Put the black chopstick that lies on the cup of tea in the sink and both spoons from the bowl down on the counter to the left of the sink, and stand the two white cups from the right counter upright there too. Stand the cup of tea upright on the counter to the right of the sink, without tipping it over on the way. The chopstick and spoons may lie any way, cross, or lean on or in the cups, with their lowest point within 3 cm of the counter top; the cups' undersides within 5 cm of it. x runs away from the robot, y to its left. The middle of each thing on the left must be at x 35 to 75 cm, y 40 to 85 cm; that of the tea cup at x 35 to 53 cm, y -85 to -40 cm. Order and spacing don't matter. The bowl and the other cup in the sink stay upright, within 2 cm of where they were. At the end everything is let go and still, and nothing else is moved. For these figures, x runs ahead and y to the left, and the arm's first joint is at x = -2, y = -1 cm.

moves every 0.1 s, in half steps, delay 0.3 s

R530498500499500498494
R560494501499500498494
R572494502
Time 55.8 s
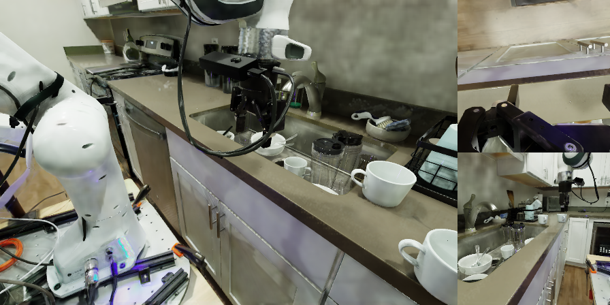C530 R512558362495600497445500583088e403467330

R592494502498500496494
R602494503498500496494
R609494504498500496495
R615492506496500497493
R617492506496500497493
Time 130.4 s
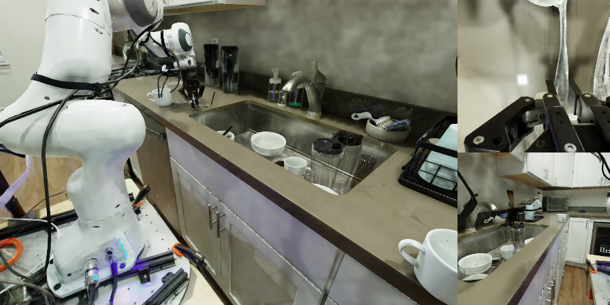C530 R457585510514597480580501560018e429488409

R503494494
R502494495
R501496497
R499496498
hold
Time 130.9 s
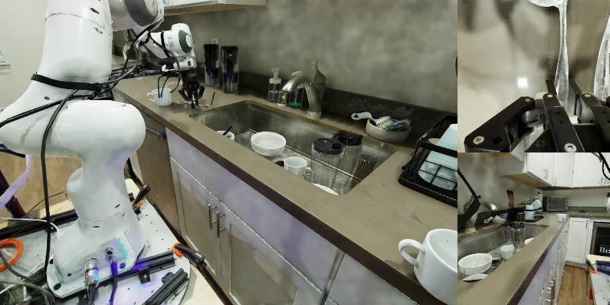C530 R457586511513597481581500559018e429488409

hold
hold
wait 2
R501500502500500500514
R501500502500500500513
R501500502500500500513
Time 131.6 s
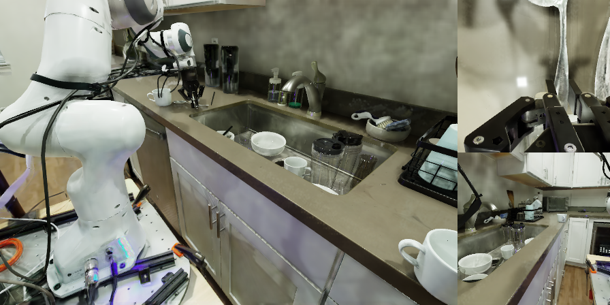C530 R457585510514597481581500559018e429487408

R501500502500500500505
hold
hold
hold
hold
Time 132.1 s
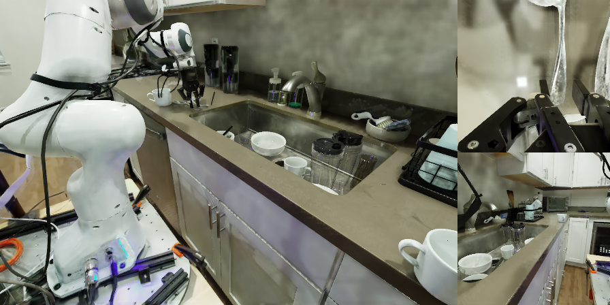C530 R457585510514597481581500559032e429487408

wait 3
R501482502
R501464502
R502448499
R503440494498498501500
R511442478
R518446467496494502500
R536456449497490506500
R549466427498484508500
R554474416499482510500
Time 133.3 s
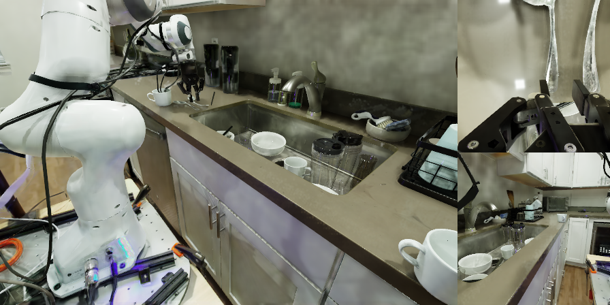C530 R458577511514598484581498559032e430485406

R557484408501480511500
R554492407504478511500
R551498406506476511500
R551502406507476512500
R549504407507476512500
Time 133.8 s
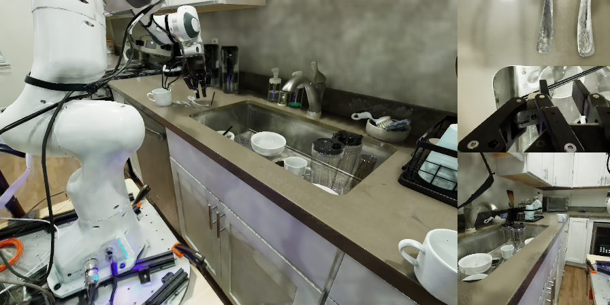C530 R468571502511598485576501565032e433478397

R549506410508476514500
R547508411509476516505
R546510413509476516505
R547510415510476515500
R546510418510476515500
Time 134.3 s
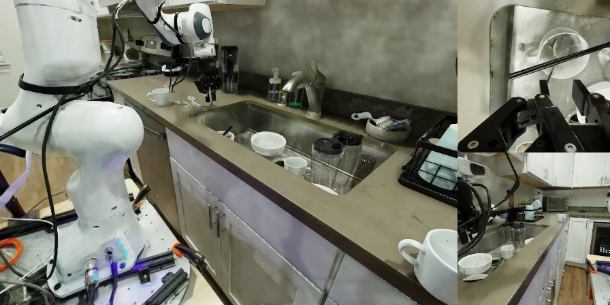C530 R480571487508599489567502574032e436471385

R546512418510476515500
R545512420510478515500
R546514422510478515500
R546514422510478515500
R547514424510476515500
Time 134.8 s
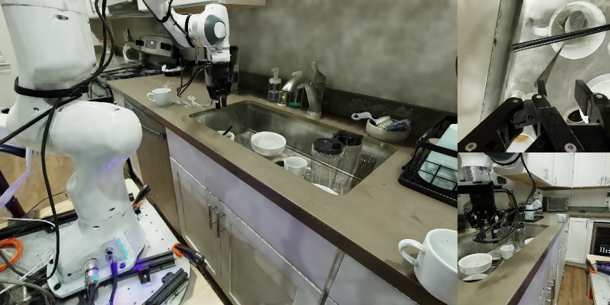C530 R492574472502600494556504582037e438467376

R548516426512476514500
R549516427512476514500
R548518430511478512500
R549520432511478512500
R549520432511478512500
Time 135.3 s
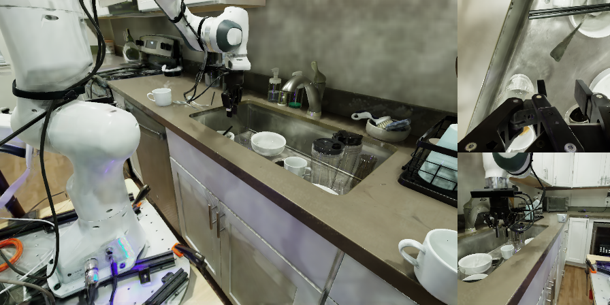C530 R503577457495600498545504589037e440465369

R550522434511478512500
R553524434511478512505
R556526435511478512505
R557530437511476512500
R558534439509476513500
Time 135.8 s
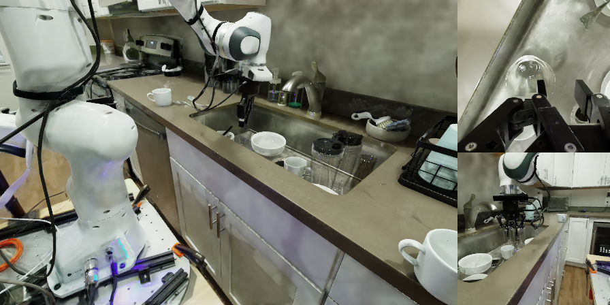C530 R513581443488599502533502594037e443465367

R558538439508476514500
R558540439508478514500
R559540441506478515500
R561538441506476515500
R562538443506476515500
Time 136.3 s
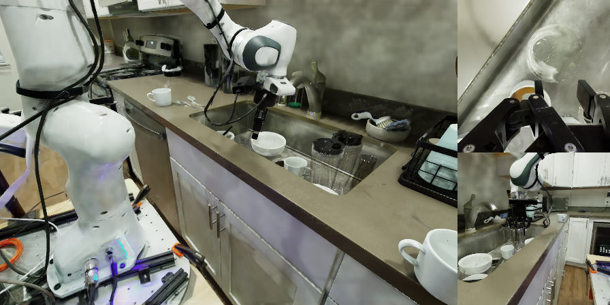C530 R523587430482598506521498598042e447466367

R562544446506478515500
R557548450506478515500
R551548456505480513500
R541540471504484511500
R531536481503488510500
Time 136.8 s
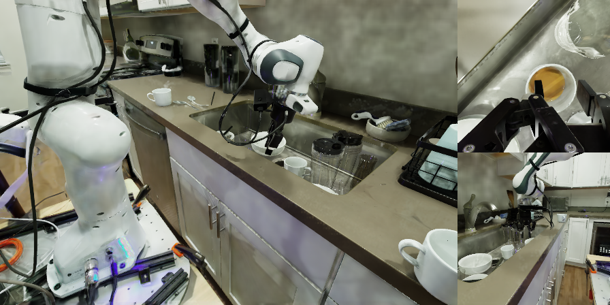C530 R533595416476597507509495599042e454470371

R522532490502490508500
R518530495504492507500
R515524499504494507500
R511522503503496505500
R510520506503496505500
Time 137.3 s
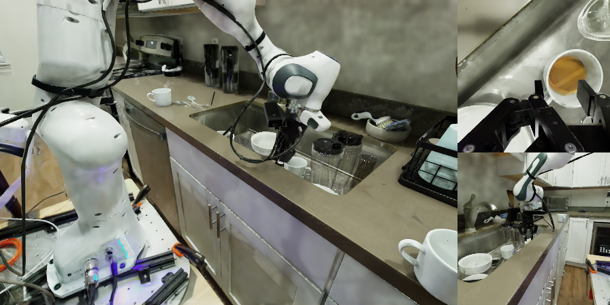C530 R538603409472596506502494600042e461474375

R507518508503496505500
R508520510504496503500
R508520510
R508520511
R510516510
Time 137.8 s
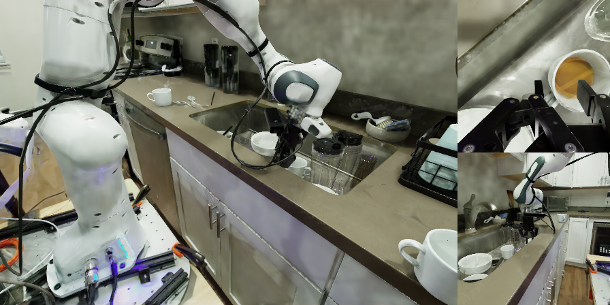C530 R538607408470595506501494600042e463476376

R510512510
R512508509
R512506509
R512506509
R512506509
